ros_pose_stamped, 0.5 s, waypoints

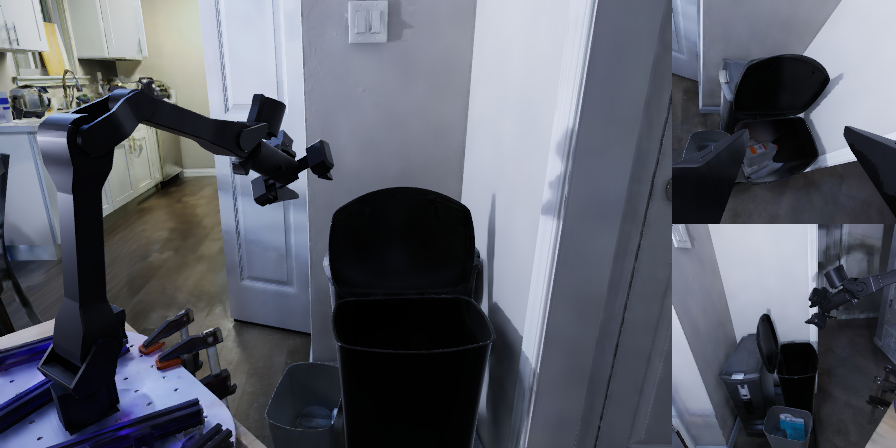R 506 92 230, 86 9 -51, 38 -78 49, 86. Camera -108 -579 454, 68 66 -32, 70 -72 -2
pose: {position: {x: 0.5064, y: 0.0919, z: 0.2303}, orientation: {x: 0.813, y: 0.306, z: 0.480, w: 0.123}}
gripper: {position: 0.0860}

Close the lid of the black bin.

pose: {position: {x: 0.6310, y: 0.1906, z: 0.1542}, orientation: {x: 0.630, y: 0.476, z: 0.542, w: 0.288}}
